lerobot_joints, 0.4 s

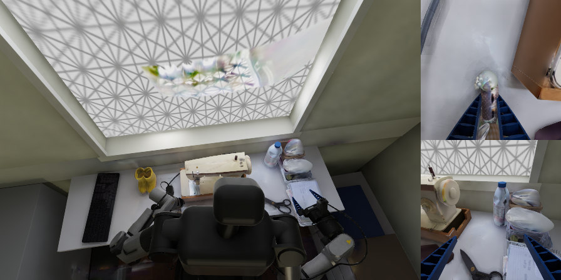R joints 23 -13 -61 -109 74 -83 15, 242 -407 260, 88 39 -28, 40 -92 -2, 101. L joints 7 46 -19 -119 -140 -75 -139, 224 263 28, 13 -12 -98, 33 -93 15, 20. Camera -143 34 1422, 52 3 -85, 3 -100 -2
{"right_j1.pos": 22.9, "right_j2.pos": -12.7, "right_j3.pos": -60.6, "right_j4.pos": -108.9, "right_j5.pos": 74.2, "right_j6.pos": -82.7, "right_j7.pos": 15.3, "right_grip.pos": 100, "left_j1.pos": 6.6, "left_j2.pos": 46.4, "left_j3.pos": -19.3, "left_j4.pos": -118.8, "left_j5.pos": -140.4, "left_j6.pos": -74.7, "left_j7.pos": -139.3, "left_grip.pos": 20}

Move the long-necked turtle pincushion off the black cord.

{"right_j1.pos": 22.9, "right_j2.pos": -12.7, "right_j3.pos": -60.6, "right_j4.pos": -108.9, "right_j5.pos": 74.2, "right_j6.pos": -82.7, "right_j7.pos": 15.3, "right_grip.pos": 100, "left_j1.pos": 6.4, "left_j2.pos": 46.1, "left_j3.pos": -19.6, "left_j4.pos": -118.2, "left_j5.pos": -140.6, "left_j6.pos": -74.2, "left_j7.pos": -138.9, "left_grip.pos": 0}
